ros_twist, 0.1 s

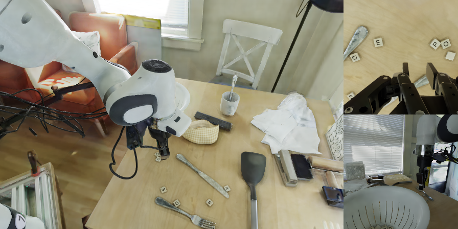R 484 10 123, -1 0 -100, 31 95 -1, 30. Camera 328 -348 688, 35 63 -70, 87 -50 -2

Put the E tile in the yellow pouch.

twist: {linear: {x: -0.034, y: -0.056, z: -0.061}, angular: {x: 0.01, y: 0.02, z: 0.12}}
gripper: {position: 0.030}
